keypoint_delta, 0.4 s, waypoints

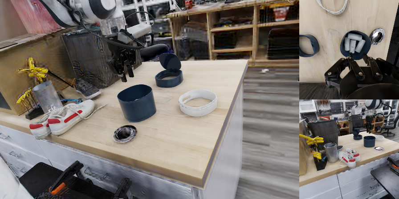R -143 268 718, 0 100 1, -56 1 -83, 40. Camera 431, -10 47 88, 98 21 0

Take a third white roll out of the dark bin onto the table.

R515620492481499508489499514
